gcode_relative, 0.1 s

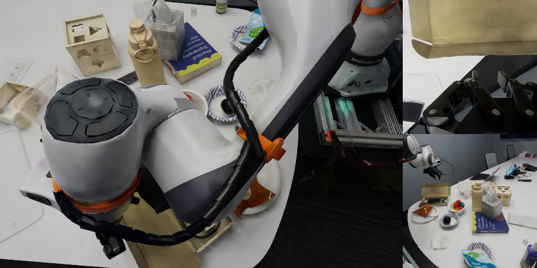R 633 563 194, 28 23 -93, -59 80 1, 41. Camera 440 581 666, 4 -45 -89, -100 -8 0

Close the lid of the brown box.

G91 G1 X1.3 Y2.1 Z-0.7 A0.0 B-0.4 C0.5 S41.9
